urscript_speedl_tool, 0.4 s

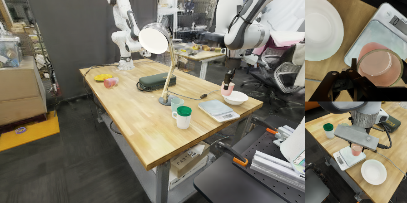R 420 351 791, 0 100 -2, -58 -2 -81, 66. Camera 508, -1 49 87, 100 2 0

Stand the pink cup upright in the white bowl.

speedl(in_tool([0.032, -0.110, 0.025, 0.00, 0.00, 0.00]), a=5)
rq_move(177)
